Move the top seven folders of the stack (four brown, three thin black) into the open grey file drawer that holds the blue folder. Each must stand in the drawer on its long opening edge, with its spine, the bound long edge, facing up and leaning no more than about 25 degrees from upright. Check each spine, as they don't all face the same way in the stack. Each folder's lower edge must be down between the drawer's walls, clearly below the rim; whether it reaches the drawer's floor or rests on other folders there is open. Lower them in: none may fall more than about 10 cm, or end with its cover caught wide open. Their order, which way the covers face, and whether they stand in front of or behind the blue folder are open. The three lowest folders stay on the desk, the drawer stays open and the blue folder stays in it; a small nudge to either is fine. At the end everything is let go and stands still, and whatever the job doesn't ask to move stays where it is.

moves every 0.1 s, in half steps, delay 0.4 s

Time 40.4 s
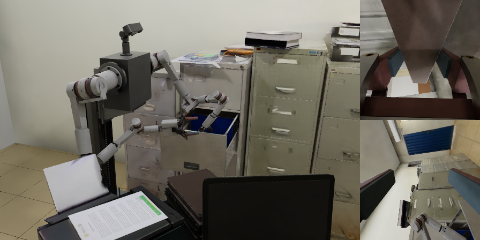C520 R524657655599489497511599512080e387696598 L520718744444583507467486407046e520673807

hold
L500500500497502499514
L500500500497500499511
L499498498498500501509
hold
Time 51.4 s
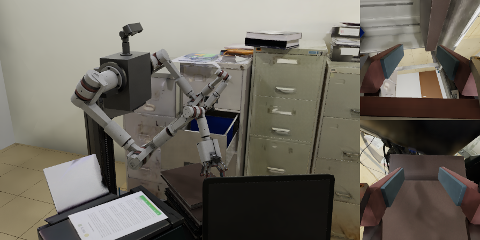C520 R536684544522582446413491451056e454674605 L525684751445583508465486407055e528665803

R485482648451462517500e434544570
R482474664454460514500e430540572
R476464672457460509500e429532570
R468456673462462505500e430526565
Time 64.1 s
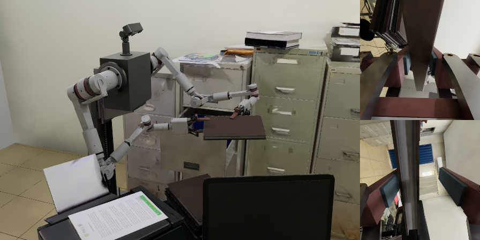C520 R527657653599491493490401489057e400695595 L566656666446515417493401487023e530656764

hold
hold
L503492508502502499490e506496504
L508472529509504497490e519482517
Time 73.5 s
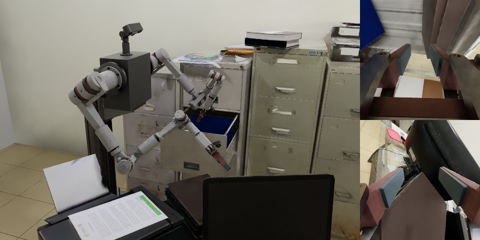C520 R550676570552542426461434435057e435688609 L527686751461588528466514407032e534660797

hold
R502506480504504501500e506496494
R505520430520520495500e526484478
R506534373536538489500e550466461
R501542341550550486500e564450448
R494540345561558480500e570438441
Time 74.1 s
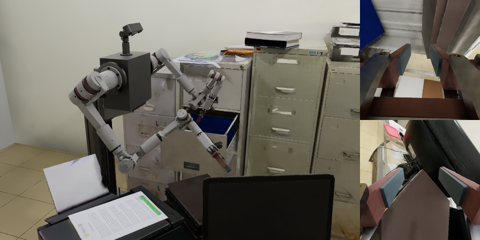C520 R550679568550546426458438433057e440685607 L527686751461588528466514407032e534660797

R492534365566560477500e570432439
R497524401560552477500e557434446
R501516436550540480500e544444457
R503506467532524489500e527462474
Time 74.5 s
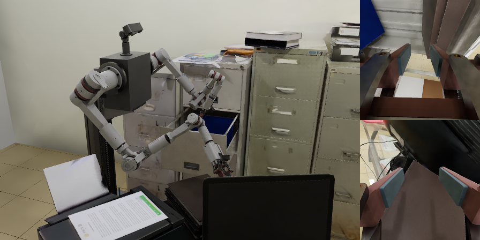C520 R550687541532566432431467436057e448678600 L527686751461588528466514407032e534660797

R502500489511510496500e512484487
R501498496
hold
hold
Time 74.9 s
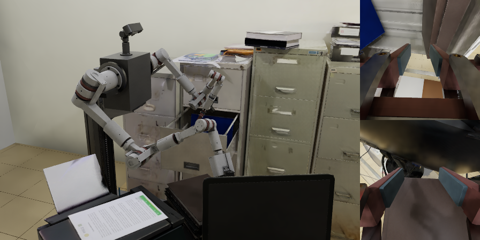C520 R549692525524584452411499454057e458667591 L527686751461588528466514407032e534660797

hold
R505508496502498499500
R509518490502496499500
R509524488
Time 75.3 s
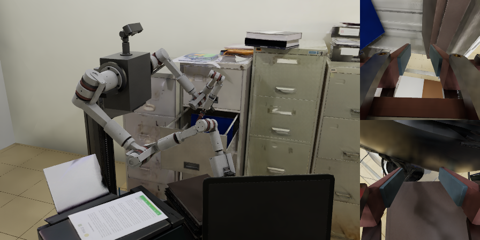C520 R549691525524584452411500455057e459666589 L527686751461588528466514407032e534660797

R507524489500498500500
R506526492501496502500
R502518495
R498516501
R498522505
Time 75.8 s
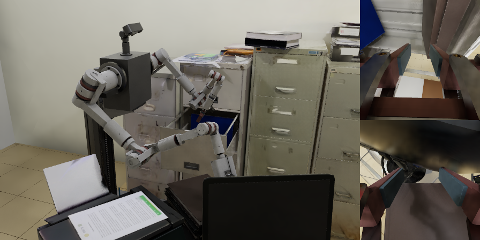C520 R552695524525585453412500453057e458666589 L527686751461588528466514407032e534660797

R498518505
R491508512
R488502521
R487502524
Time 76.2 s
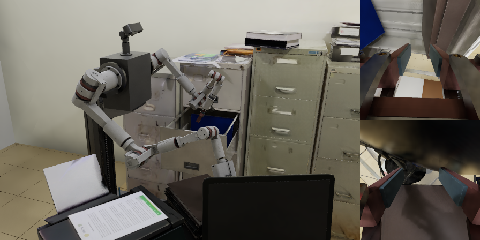C520 R551700523525585454412499452057e457667589 L527686751461588528466514407032e534660797

R493502515
R493502515
R487502524
R486502526
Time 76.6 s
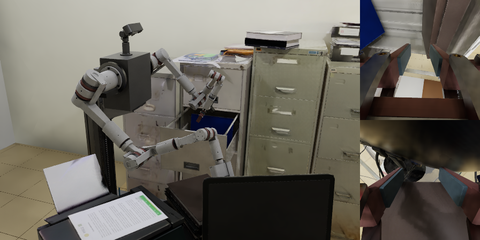C520 R550700525525584453412500453057e456669590 L527686751461588528466514407032e534660797

R490502519
R490502520
R487504524
R486504526
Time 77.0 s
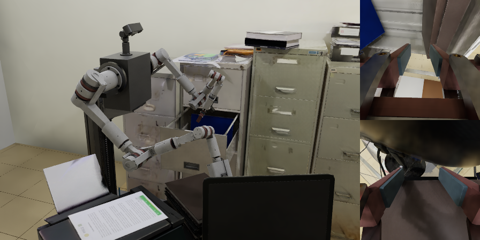C520 R548699529526584452412500453057e454671592 L527686751461588528466514407032e534660797

R488504521
R489504523
R488504526
R485504529
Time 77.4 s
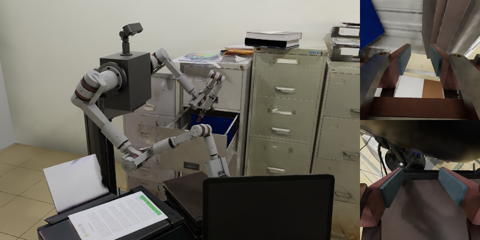C520 R545699533526584452412500452057e452674595 L527686751461588528466514407032e534660797

R488504521
R491504518
R490504519
R493478515
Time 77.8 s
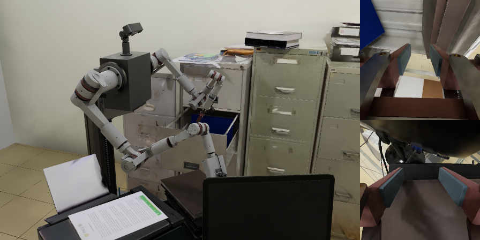C520 R543699538526584452412500452057e450676597 L527686751461588528466514407032e534660797

R498452507
R501440502
R502436499
R502462499
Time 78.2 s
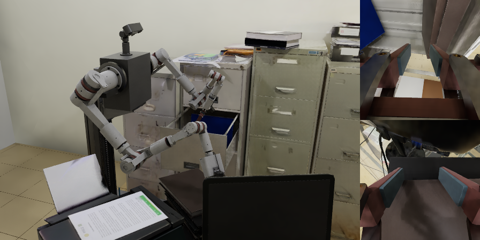C520 R540698542524585453412499453057e451675598 L527686751461588528466514407032e534660797

R503490497
R499500498
hold
R499502504496498501500e495504504
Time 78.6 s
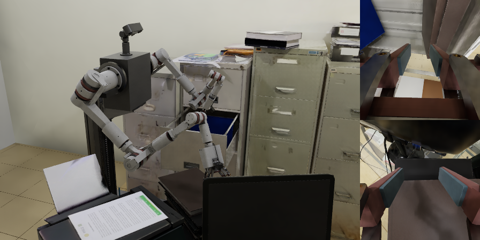C520 R541688542525585454412500452057e454673597 L527686751461588528466514407032e534660797

R495508515487494505500e488514515
R485512531474490511500e476526528
R482514551464484517500e467536537
R481510572455476518500e455542548
R480502594451472517500e445546555
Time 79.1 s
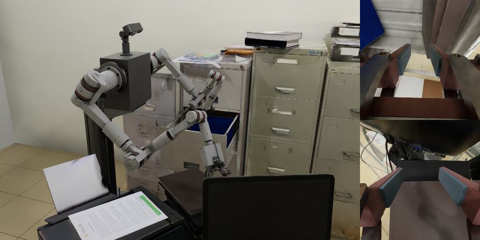C520 R539689544523582448413493451057e451676600 L527686751461588528466514407032e534660797

R481492621448468516500e437546563
R482478646447462512500e430544567
R476466666450460507500e424540567
R469460676455462503500e425534565
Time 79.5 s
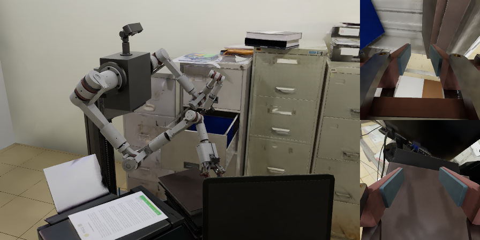C520 R536690557524566429423468444057e443683608 L527686751461588528466514407032e534660797

R463450677460464500500e427526562
R457448672469464496500e431520556
R455448654475468494500e438514547
R456452626481476494500e451508541
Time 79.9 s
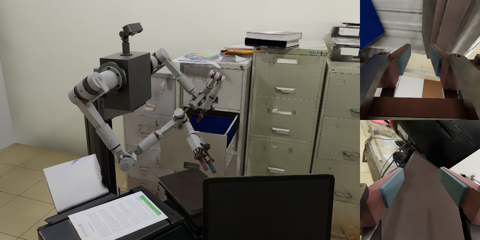C520 R531682590542538417442441444057e429691621 L527686751461588528466514407032e534660797

R461460594487482494500e462504530
R478478557494490496500e478502516
R490492520e492500507
R499498504
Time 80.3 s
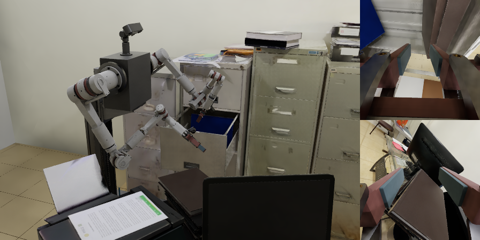C520 R522670623562519424453431445057e416694631 L527686751461588528466514407032e534660797

R500500500
hold
hold
R471552466479504518500e458512477
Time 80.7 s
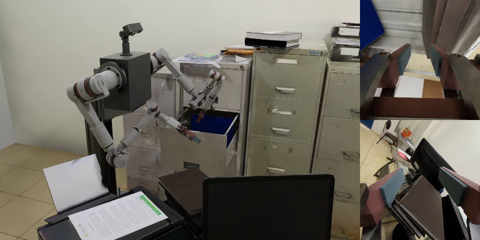C520 R519667631566515426454430445057e408696633 L527686751461588528466514407032e534660797

R396658399432512560500e364526434
R325722360399514591500e293518406
R343666399419506576500e326498424
R425574457467500533500e421494462
R484514491494498506500
hold
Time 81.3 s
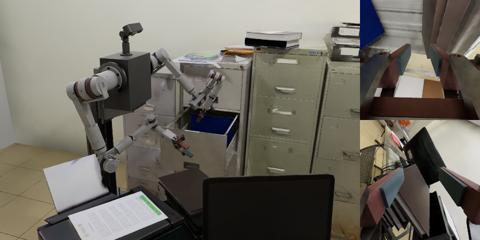C520 R495697610556502417491401491057e392697625 L527686751461588528466514407032e534660797

hold
hold
R517502477e511502488
R550504431e529502462
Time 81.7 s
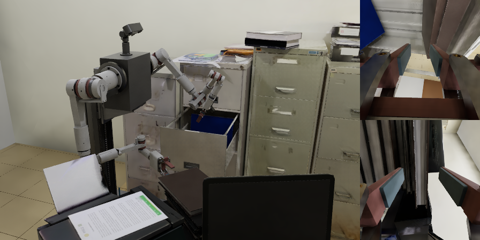C520 R490702607556500417501400500057e379697618 L527686751461588528466514407032e534660797

R556498419e533502456
R529494456e520500478
R507496489
hold
hold
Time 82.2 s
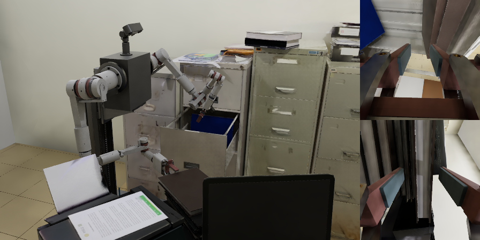C520 R497703597556500417500400500057e381698615 L527686751461588528466514407032e534660797

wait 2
R500500500500500500460 L500500500500500500527
R500500500500500500460 L500500500500500500527
R501500502500500500460 L500500500500500500518
R500500500500502500474
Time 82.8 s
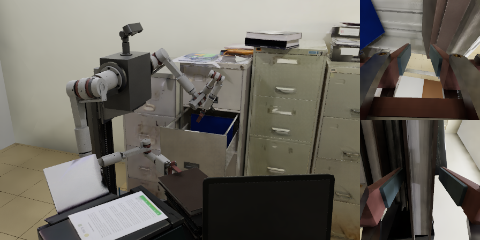C520 R498702595556500417500400501052e382698612 L527686751461588528466514407037e534660797

R500500500500500500474
R501500502500500500474
hold
hold
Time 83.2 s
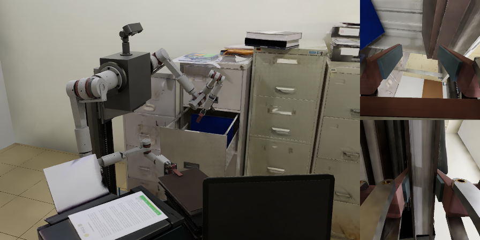C520 R498703596556500417501400500028e382698612 L527686751461588528466514407059e534660797

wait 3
R500472500497500499490e499500498
R500418500494500496490e502500495
R500406500494500496490e503500497
R501446497e502500499
R499488498
hold
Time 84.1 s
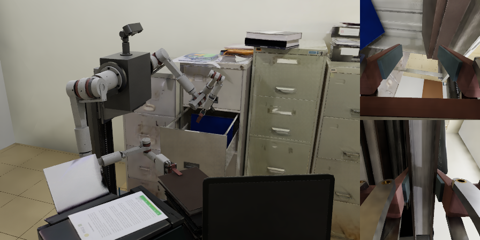C520 R498695597556499417501400501028e382698613 L527686751461588528466514407059e534660797

R500496500
R501494497
R501496497
hold
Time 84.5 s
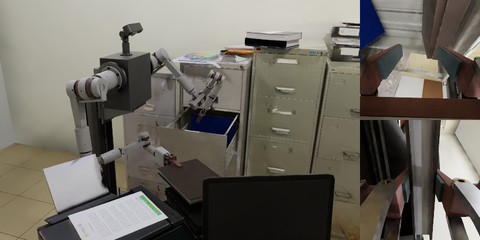C520 R498691597556499417500400502028e383698612 L527686751461588528466514407059e534660797

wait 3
R510498505503496501490e502500495
R542498517505484502490e510500486
R580494535508470504490e520500474
R604482554508458504490e530498464
R617464577509448501490e535496456
R611446598508442497490e540494452
R600422621507438491490e543492449
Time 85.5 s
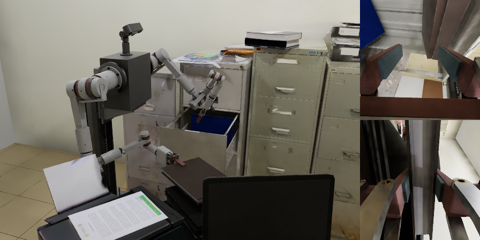C520 R510690603569504428503400497028e386697608 L527686751461588528466514407059e534660797

R575406626505440485490e542490451
R550394629505442483490e539488454
R521404607503454484490e531488461
R507418587503464484490e525490470
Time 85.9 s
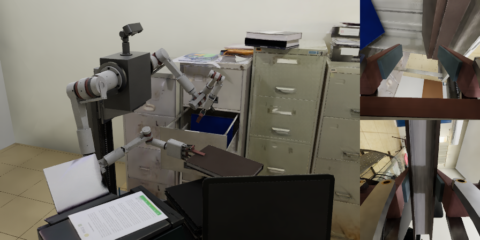C520 R532681622592506460503400493028e392696600 L527686751461588528466514407059e534660797

R500450547501480491490e513494483
R500480517501492496490e504498492
R501496502
hold
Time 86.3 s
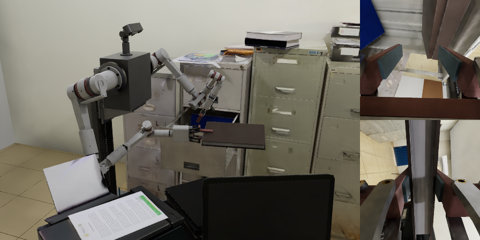C520 R539661647600495496494401489028e399695592 L527686751461588528466514407059e534660797

hold
hold
L502500495497500503500e501500497
L505498479490500508500e500500494
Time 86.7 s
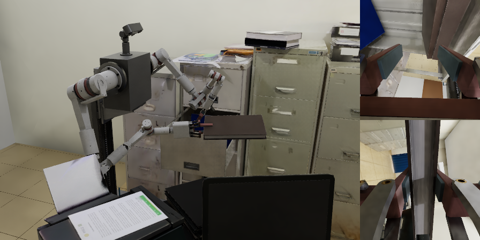C520 R539659648600493499493401489028e400694590 L527686751461588528466514407059e534660797

L510494456481500513500e501498485
L516488433470498517500e501498478
L525482415461496520500e501498474
L534474403451496524500e499498468
L541466394443496525500e500498464
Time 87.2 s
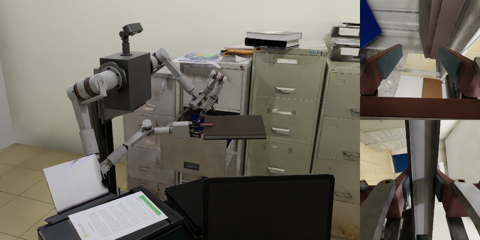C520 R539659648600493499493401489028e400694590 L527686746456587521465505406059e533660796

L549456387438494522500e499496460
L559446386435492521500e500494458
L567440389430492518500e497494456
L569436397429488515500e495494457
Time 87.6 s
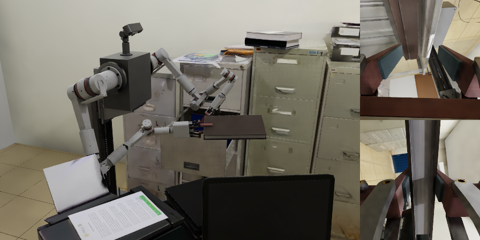C520 R539659648600493499493401489028e400694590 L536679722439578484471460413059e533659788

L573434406434486511500e494496460
L573438419437484508500e497492461
L566444434444484505500e494496466
L560454447453484504500e495494468
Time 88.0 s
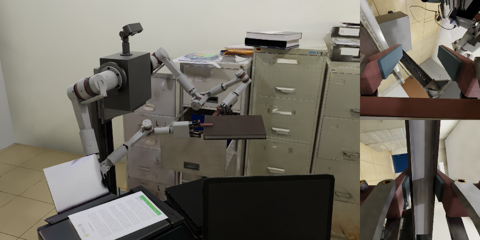C520 R539659648600493499493401489028e400694590 L550666699434551445483419444059e533658780

L551462459461486503500e494494472
L537474472473490503500e498496482
L522484484485494501500e499498490
L507494495e499500496
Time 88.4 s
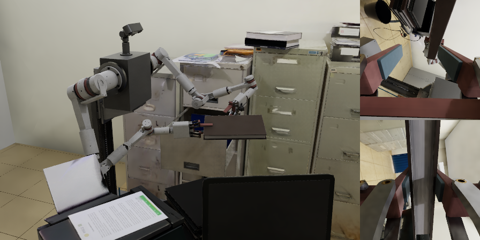C520 R539659648600493499493401489028e400694590 L563656686440525424490403476059e532657774

hold
hold
hold
hold
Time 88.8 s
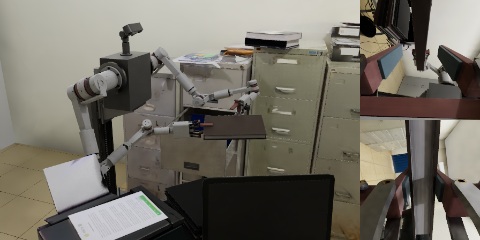C520 R539659648600493499493401489028e400694590 L568652682444514419492401488059e531656770

L500504464e500494481
L495512398e501476449
L487514386e499474443
L489506446e496490472
L497500491
hold
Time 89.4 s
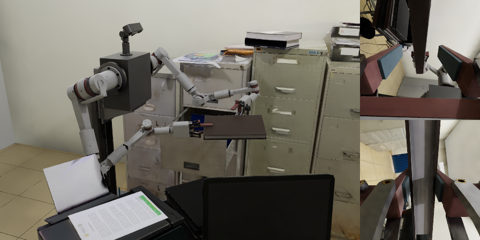C520 R539659648600493499493401489028e400694590 L568654669444513418492401489059e531654766

hold
hold
L500500500500498500460
L500500500500498500460
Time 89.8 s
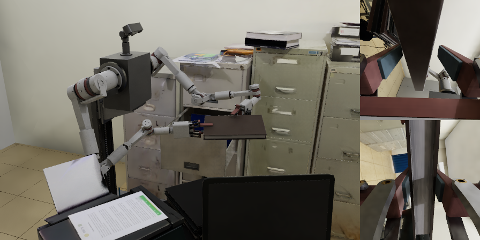C520 R539659648600493499493401489028e400694590 L567654665444513419492401489059e531652762

L500500500501500502460
L500500500500500500471
L500500500500500500473
L500500500500500500473
L500498500500500500473
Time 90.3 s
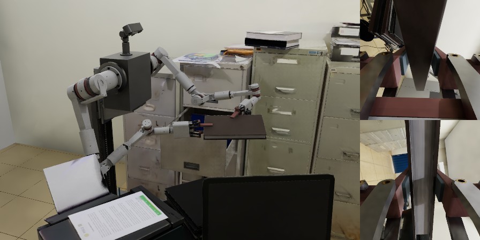C520 R539659648600493499493401489028e400694590 L567654665444514418493401489028e531653762

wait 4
R500500500500500500530
R500500500500500500530
R500498500500500500525
R500502500501500502506
hold
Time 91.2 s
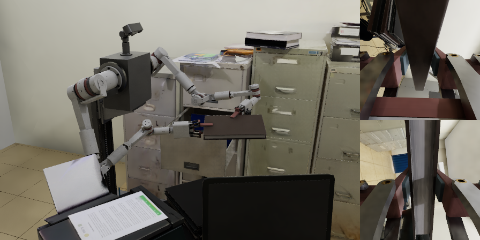C520 R539658649600492499492401489031e400694590 L567654665444514418494401487028e531653762

hold
hold
hold
hold
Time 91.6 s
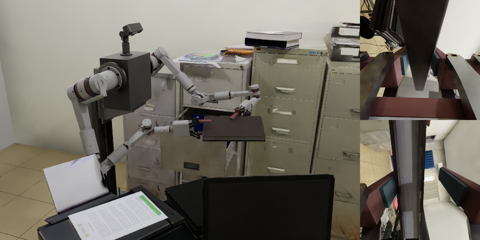C520 R539657649600492499492401489057e401694590 L566656666443515419494401486028e531653762

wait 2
R465508504500498500500e465500491
R402518516499492498500e402498482
R388518521499490498500e391494479
R440510511e444494490
R486508503
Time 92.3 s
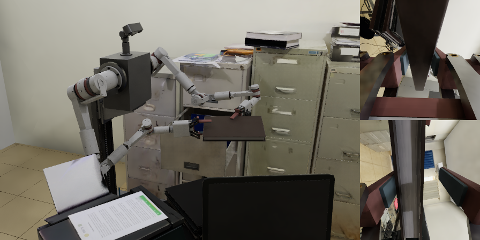C520 R533657649600491501491401489057e395694589 L566656666443515419494401487028e531653762

hold
hold
hold
L502494506502502499490e504496501
